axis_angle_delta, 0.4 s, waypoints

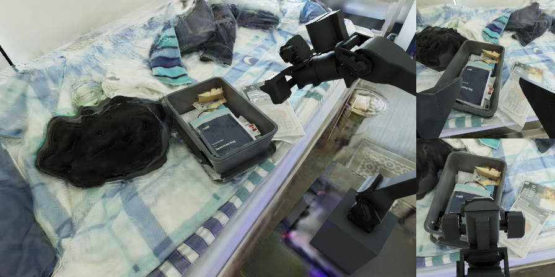R 356 -5 331, 79 -2 -61, -2 -100 1, 86. Camera 64 503 760, 48 -43 -76, -70 -71 -4

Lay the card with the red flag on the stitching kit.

position: 0.6 0.1 -1.9; rotation: 0.37 0.22 -0.90 14.2; gripper: 6.8
